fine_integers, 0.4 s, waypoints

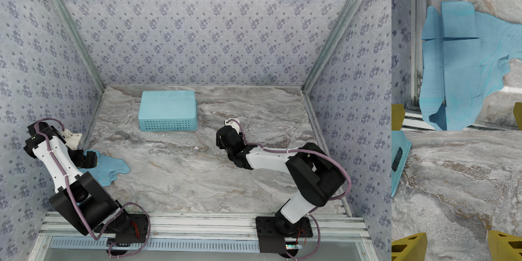R 357 -111 98, 83 4 -56, 4 -100 0, 55. L 176 468 161, 22 12 -97, 10 -99 -10, 93. Camera -180 8 902, 57 2 -82, 2 -100 -1
35703,-11086,9809,-27535,-510,-14642,5466,17632,46844,16135,-30118,-1351,-3397,9263

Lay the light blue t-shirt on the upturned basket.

35707,-11189,9565,-27651,-530,-14591,5592,17552,46877,15348,-30066,-1611,-3355,9300
